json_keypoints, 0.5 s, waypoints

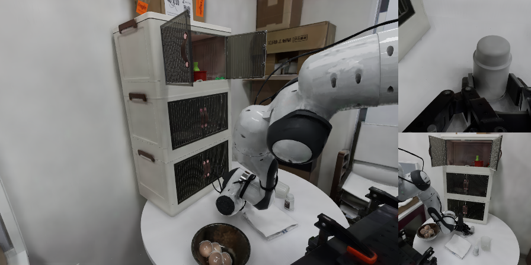R 685 -88 16, 57 -69 -45, -79 -60 -9, 43. Camera 22 472 612, 86 -43 -29, -46 -88 -5
{"arm": {"points": [616.0, -5.0, 69.1, 709.6, -68.9, 18.6, 659.6, -106.6, 12.8]}}

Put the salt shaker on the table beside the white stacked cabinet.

{"arm": {"points": [613.8, -5.8, 68.4, 712.6, -65.1, 17.1, 650.7, -111.6, 10.5]}}
